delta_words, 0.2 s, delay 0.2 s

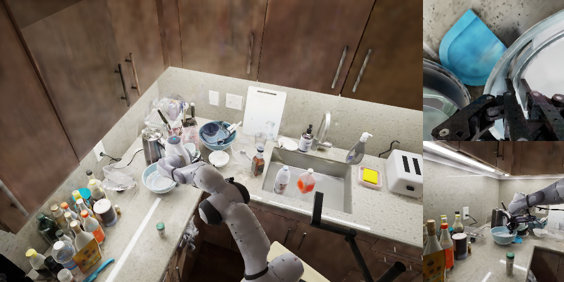R -233 1279 1095, -13 97 18, -82 0 -58, 13. Camera 1356, 0 68 73, 100 0 0

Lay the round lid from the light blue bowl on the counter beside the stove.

R up 39 tipaway 0 close 13
